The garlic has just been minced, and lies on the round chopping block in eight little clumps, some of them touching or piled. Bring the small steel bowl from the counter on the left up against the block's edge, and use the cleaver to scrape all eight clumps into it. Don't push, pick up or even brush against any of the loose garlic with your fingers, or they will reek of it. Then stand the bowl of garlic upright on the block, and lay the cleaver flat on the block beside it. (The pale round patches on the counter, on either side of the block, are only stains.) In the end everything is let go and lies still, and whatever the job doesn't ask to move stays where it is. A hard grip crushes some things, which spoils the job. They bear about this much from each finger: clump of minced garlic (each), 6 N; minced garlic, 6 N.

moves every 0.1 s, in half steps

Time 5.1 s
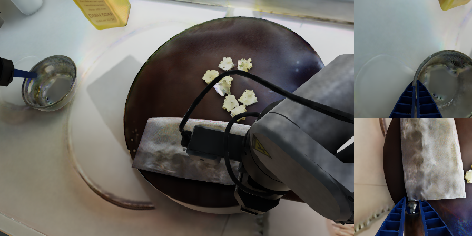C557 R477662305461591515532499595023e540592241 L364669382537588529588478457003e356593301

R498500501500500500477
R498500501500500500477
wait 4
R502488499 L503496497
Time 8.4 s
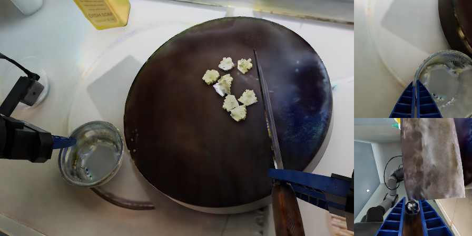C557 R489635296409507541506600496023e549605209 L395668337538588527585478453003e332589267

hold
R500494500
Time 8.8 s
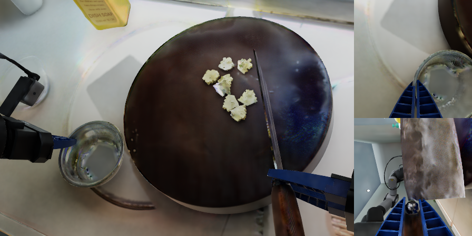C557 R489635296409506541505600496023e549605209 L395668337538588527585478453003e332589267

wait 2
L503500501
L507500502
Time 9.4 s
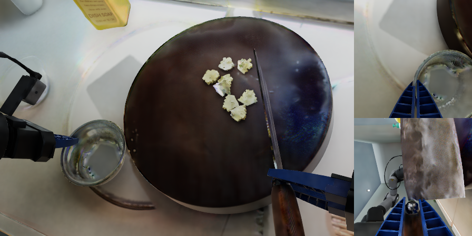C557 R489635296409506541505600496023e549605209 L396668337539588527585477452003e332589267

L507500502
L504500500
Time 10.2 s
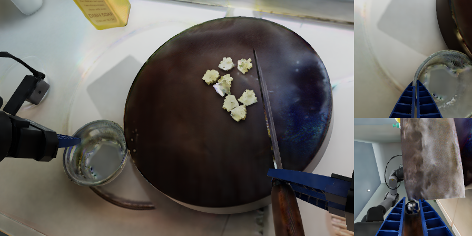C557 R489635296409506541505600497023e549605209 L397669337538588527585478452003e332589268

hold
R500504500
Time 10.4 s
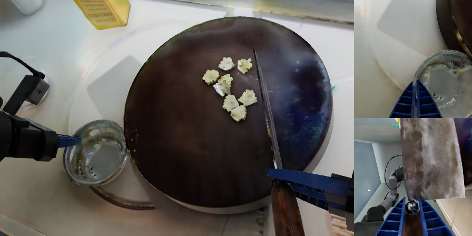C557 R489635296409506541505600497023e549605209 L397669337538588527585478452003e332589268

R500508500
R500512500
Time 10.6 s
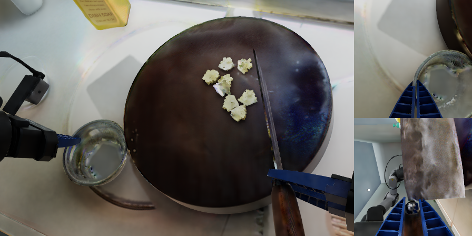C557 R489635296409506541505600497023e549606209 L397669337538588527585478452003e332589268

R500514500
R500514500
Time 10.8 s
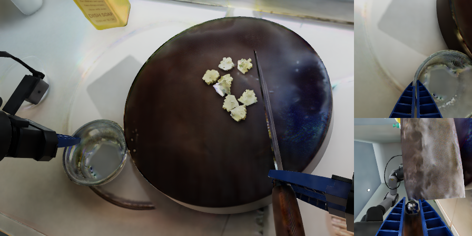C557 R489636296409506541505600497023e548606209 L397669337538588527585478452003e332589268

R499514498
R499514498
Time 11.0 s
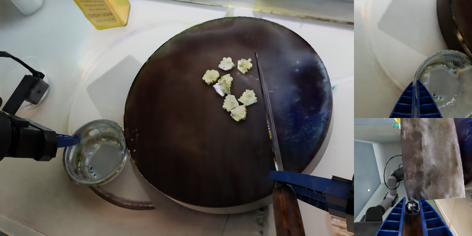C557 R490637296409506541505600497023e548606210 L396669337538588527585478452003e332589268

R499516498
R500516500
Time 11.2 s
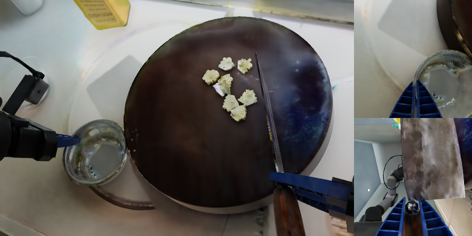C557 R490638296409506541505600497023e548607210 L396669337538588527585478452003e332589268

R500516500
R500516500
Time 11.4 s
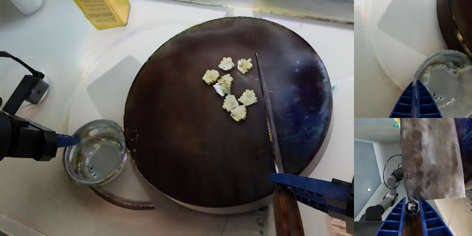C557 R489638296409505541504600498023e547607210 L396669337538588527585478452003e332589268

R500518500
R500500500500500500490
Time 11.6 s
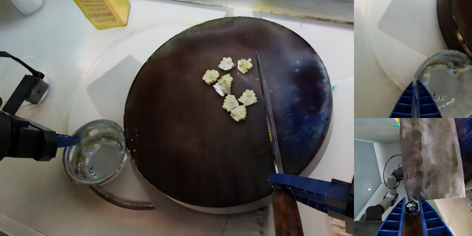C557 R489638296409504541504600498023e547608211 L396669337538588527585478452003e332589268

hold
hold
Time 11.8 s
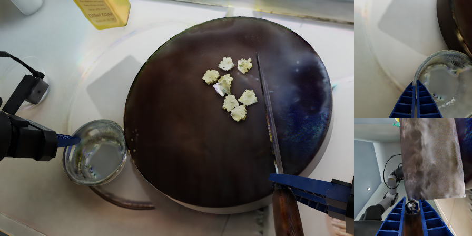C557 R489638296409504541504600498023e547607211 L396669337538588527585478452003e332589268

hold
hold
R498488507491496499490
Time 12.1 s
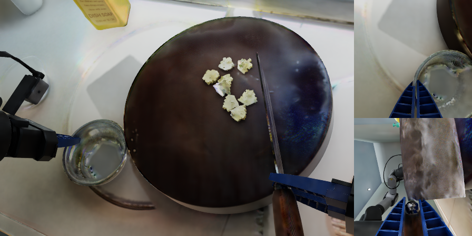C557 R489638296409505540504600496023e547607211 L396669337538588527585478452003e332589268

R499474513481492496490
R481474512483492496490
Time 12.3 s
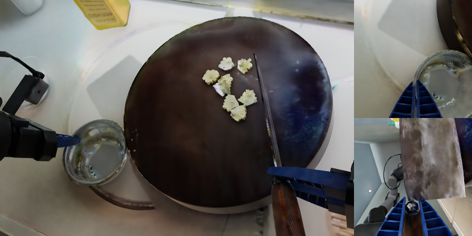C557 R489635298408508538505599489023e548605213 L396669337538588527585478452003e332589268

R466482507490494497490
R443496496496494501490
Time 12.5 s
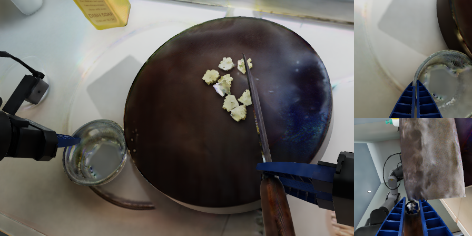C557 R486634298407510536505599487023e549603214 L396669337538588527585478452003e332589268

R429500495499494503490
R415500490498492505490
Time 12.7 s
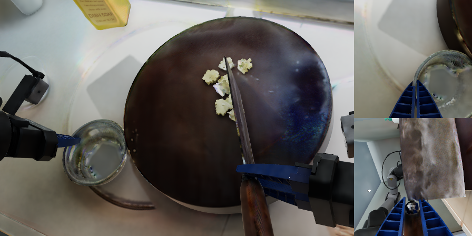C557 R478634298406509534505599486023e548605214 L396669337538588527585478452003e332589268

R412500489498490507490
R412500489500490506490
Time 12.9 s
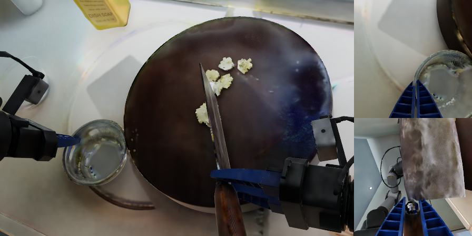C557 R469634297405507531503599486023e546607215 L396669337538588527585478452003e332589268

R410502490500492504490
R410500490498490507490
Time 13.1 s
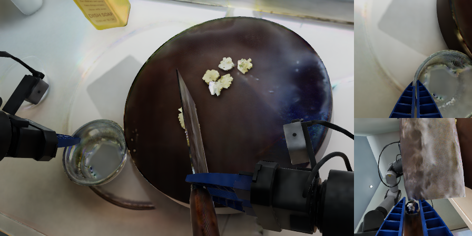C557 R460634296404505529501599486023e544609217 L396669337538588527585478452003e332589268

R410500490498490507490
R431500494500494504490
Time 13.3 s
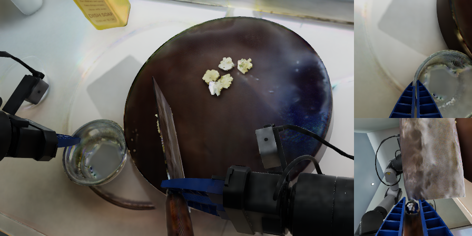C557 R454634296404504527500599486023e541611219 L396669337538588527585478452003e332589268

R450498493501494502490e476520509
R484500498e486512503
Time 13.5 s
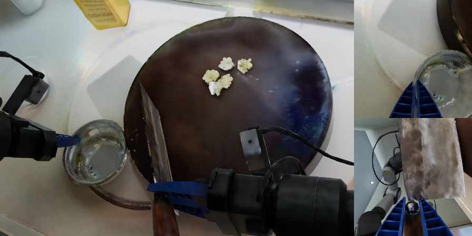C557 R449635295403504525500599486023e539613220 L396669337538588527585478452003e332589268

R507494502
R514500503
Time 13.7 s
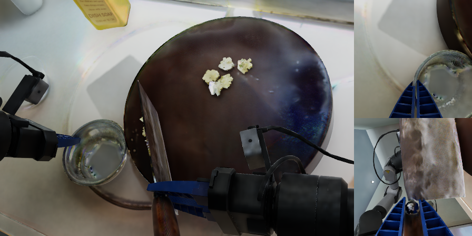C557 R449634295403503524499599486023e539613220 L396669337538588527585478452003e332589268

R505500502
hold
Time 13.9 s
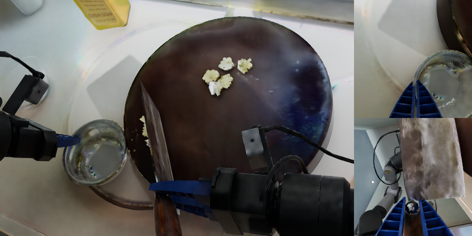C557 R450634295403503524500599486023e539613220 L396669337538588527585478452003e332589268

hold
R510500494500496500490 L498498484501498502498
R518500487498490501490 L495498470500496500498
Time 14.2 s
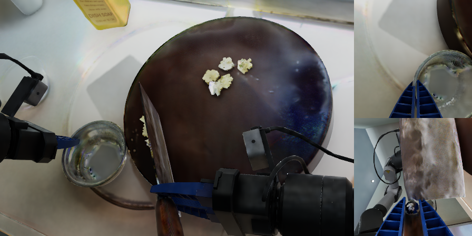C557 R450634294403503523499599485023e539613220 L396669337538588528586478453003e332589267

R522500485500488500490 L503500473
R520500486500488500490 L508500488
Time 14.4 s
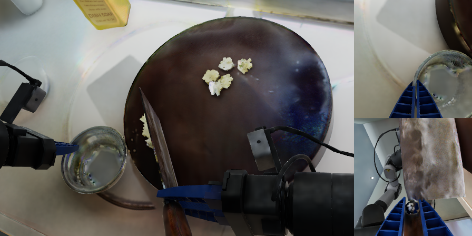C557 R453634292402503517500599485023e539612221 L396669334538588528586478454003e331589264

R455500477500494500490 L509500496
R388500466 L505502496
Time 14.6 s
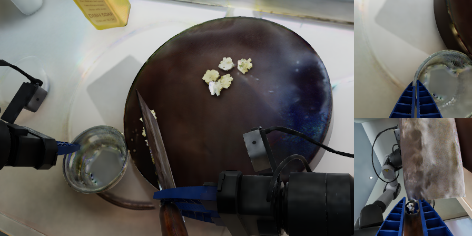C557 R447634291402504517501599485023e538613221 L397668333538588528586478454003e331589265

R360496447
R369496450
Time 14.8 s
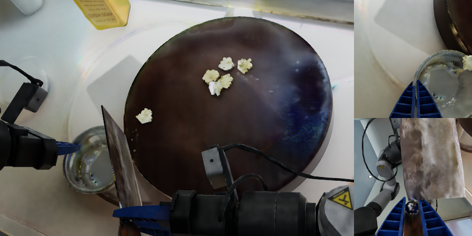C557 R434634286401503517501599485023e536615220 L397668333538588528586478454003e331589265

R425486471
R475476484e496506495
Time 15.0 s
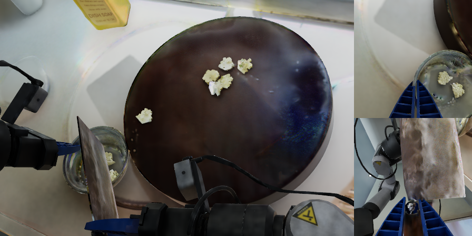C557 R427633283401502516500599485023e534617221 L397669333538588528586478454003e331589265

R535478512502506499490e516494481
R567476524502512499490
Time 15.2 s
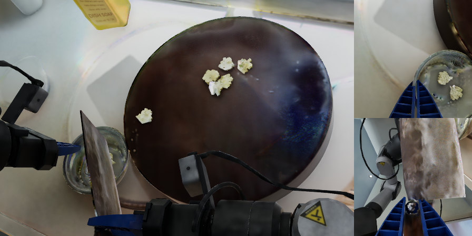C557 R432630285402503518500599485023e536616218 L397669333538588528586478454003e331589265

R594484532499518498490
R603486533500518500490
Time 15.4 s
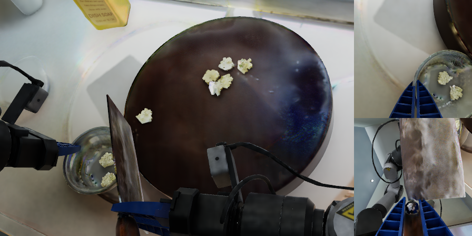C557 R439629287403503523500599485023e540614216 L397669333538588528586478454003e331589265

R584492528500514500490
R560496522499512498490
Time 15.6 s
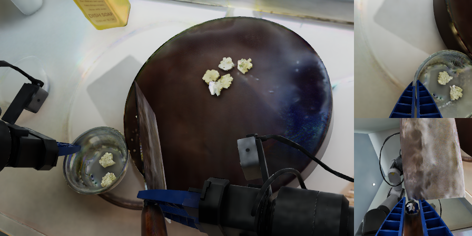C557 R449628291404503529499599485023e543612212 L397669333538588528586478454003e331589265

R529498508
R510500503
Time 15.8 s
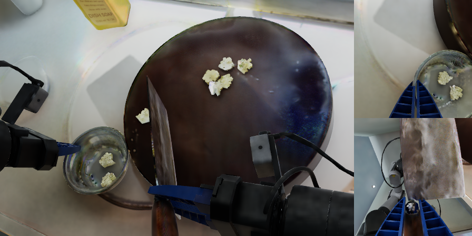C557 R452628292405504531499599485023e544611211 L397669333538588528586478454003e331589265

hold
hold
R483508513501504502490 L491500505500496500498
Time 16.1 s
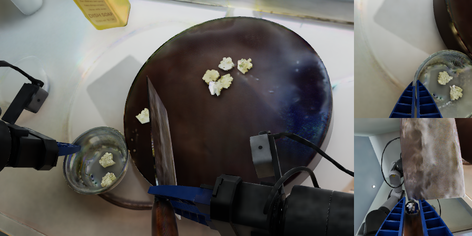C557 R451628292405504531499599485023e543612212 L397669333538588528586477454003e331589265

R470518527501508502490 L485498510
R456530536501510502490 L474498555501484502498
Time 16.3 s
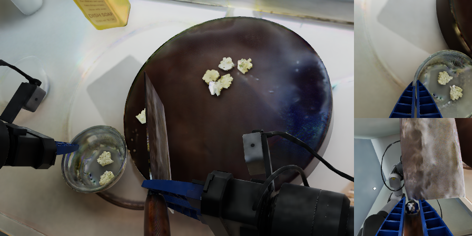C557 R448630295406503534498599486023e540614213 L395669335537588529588477457003e332590265

R449534541501510502490 L470498595501474502498
R454524526498506501490 L489496573503482501498
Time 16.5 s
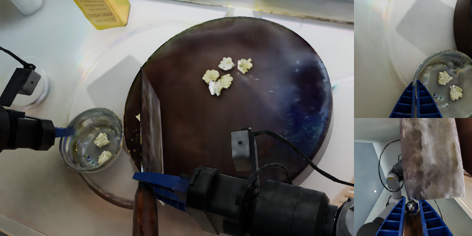C557 R443632299407502537497599486023e537617215 L393669344534588532591478465003e333591269

R464516512498504501490 L507498529
R423508502 L506502504
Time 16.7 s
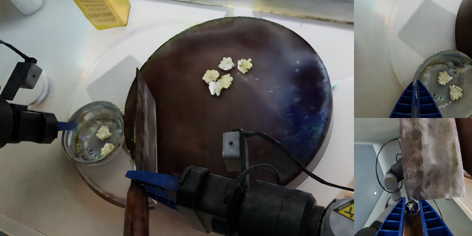C557 R439634301408503539497599486023e534619217 L394669346533588533591478466003e334591271

R373504493
R352494482
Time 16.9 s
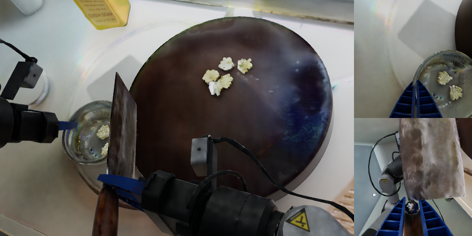C557 R429635301408503540497599485023e531620219 L394669346533588533591478466003e334592271

R361494483
R423484489
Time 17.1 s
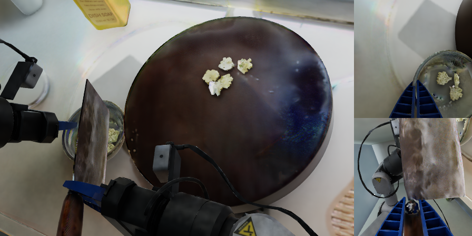C557 R414634299408502539496599485023e525622223 L394669346533588533592478466003e334592271

R479472491
R558474499
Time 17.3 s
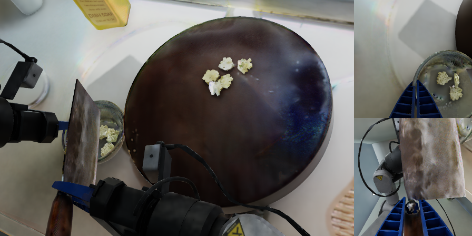C557 R414631298408502538496599485023e527621224 L394669346533588533592478466003e334592271

R600476494
R635482500501500497490
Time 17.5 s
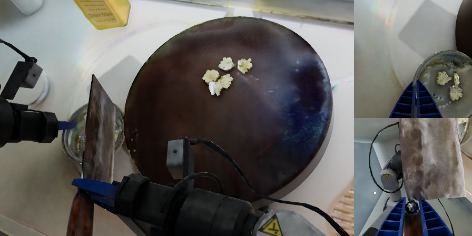C557 R426628298407502538496599485023e533618220 L394669346533588533592478466003e334591271

R641486499e552480446
R647492508502500495490e542480454
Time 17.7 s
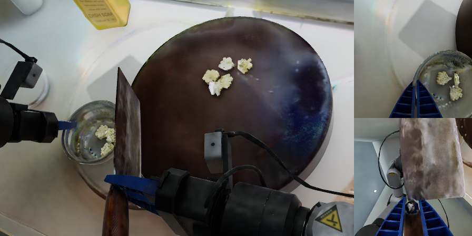C557 R440627297407503536497599486023e538616215 L394669346533588533592478466003e334591271

R648502512500500494490
R649504515502502493490
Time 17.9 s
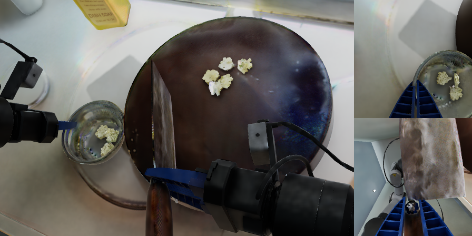C557 R454627298407504536499599486023e542613212 L394669346533588533592478466003e334591271

R648504516502502493490
R648502518502502493490
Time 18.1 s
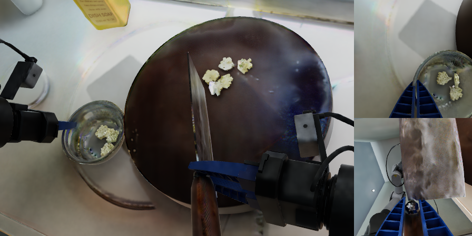C557 R465627298407506535501599486023e544611211 L394669346533588533592478466003e334591271

R648502518501500491490
R629506523499500492490
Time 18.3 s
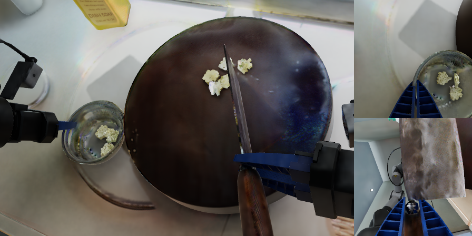C557 R480628299407508535503599486023e547607213 L393669346533588533592478466003e334591271

R608508529500502494490
R547518544
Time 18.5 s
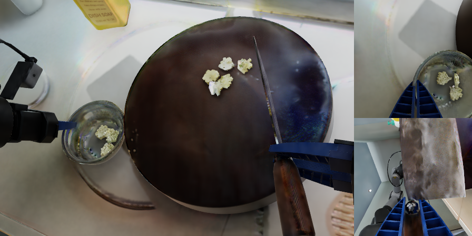C557 R492629303407510535506599486023e546604219 L393669346533588533592478466003e334591271

R500526556
R465524541
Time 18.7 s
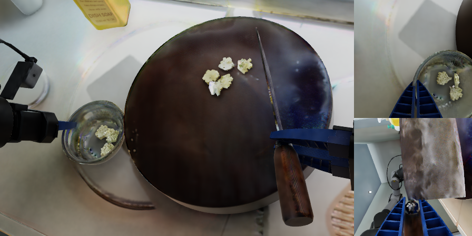C557 R492631307407510536506599486023e544605224 L393669346533588533592478466003e334591271

R461520528
R445512508501498502490
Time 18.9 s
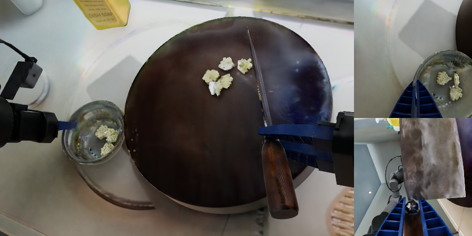C557 R488633310407510536505599486023e542606226 L393669346533588533592478466003e334591271

R431506494501496502490
R416504483500492504490
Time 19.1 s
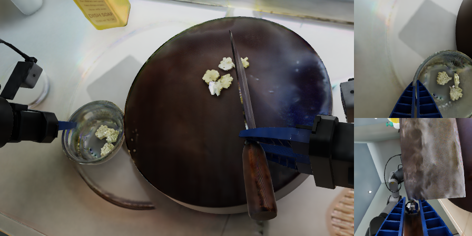C557 R479634310407509534505599487023e540608225 L393669346533588533592478466003e334591271

R409502481500492504490
R405502481498492505490
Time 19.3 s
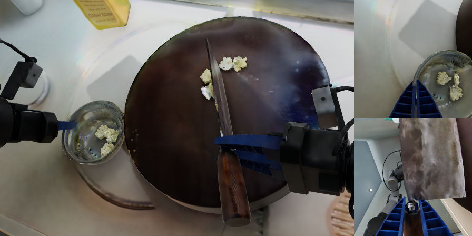C557 R470634308406508532503599486023e539610225 L394669346533588533592478466003e334591271

R406500478498492507490
R407502480500492506490
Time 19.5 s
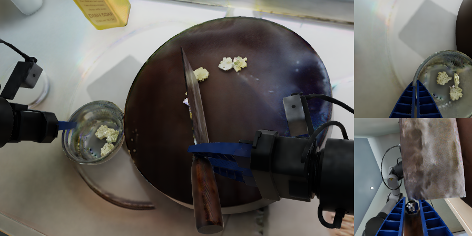C557 R463634307405506530502599486023e537612224 L394669346533588533592478466003e334591271

R407502480500492506490
R425500484498492505490
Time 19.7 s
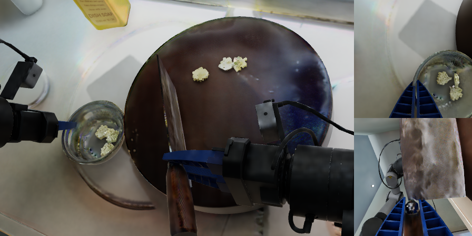C557 R453634305404503527499599486023e534615225 L394669346533588533592478466003e334591271

R444500487497494503490
R480502497
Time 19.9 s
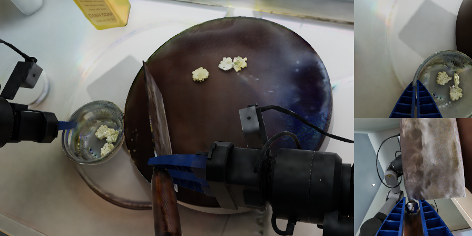C557 R448634304403503526499599485023e533616226 L393669346533588533592478466003e334591271

R504500499
R513502501
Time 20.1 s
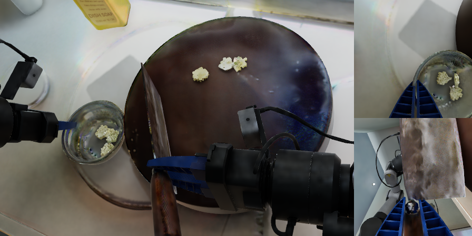C557 R449634304403503526499599485023e532616226 L393669346533588533592478466003e334591271

R508500503
hold
